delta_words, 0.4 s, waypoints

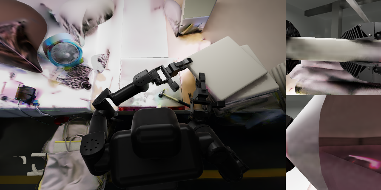R 338 751 404, 13 0 99, 0 100 0, 31. L 286 750 496, 89 0 45, 0 100 -1, 31. Camera 1080, 0 94 35, 100 0 0

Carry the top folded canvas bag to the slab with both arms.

R left 35 up 37 away 8 ccw 3 close 31 L left 39 up 38 away 5 ccw 3 close 31
